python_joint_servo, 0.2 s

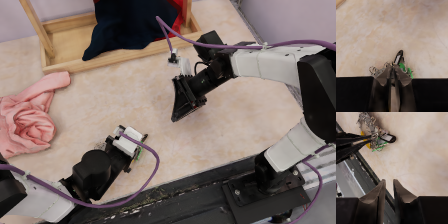R joints 13 85 47 -31 -47 1, 232 -125 94, 7 77 -63, 39 -60 -70, 14. L joints -64 97 15 65 -19 9, 211 8 56, 69 -68 -26, -73 -64 -24, 6. Camera -118 3 724, 50 -15 -85, -30 -95 -1
right.servo_j([0.222, 1.485, 0.826, -0.545, -0.824, 0.017])
right.gripper.move(0.014)
left.servo_j([-1.126, 1.684, 0.264, 1.141, -0.329, 0.155])
left.gripper.move(0.006)

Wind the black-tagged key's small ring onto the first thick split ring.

right.servo_j([0.246, 1.576, 0.932, -0.631, -0.866, 0.216])
right.gripper.move(0.013)
left.servo_j([-1.118, 1.682, 0.249, 1.347, -0.298, 0.181])
left.gripper.move(0.000)
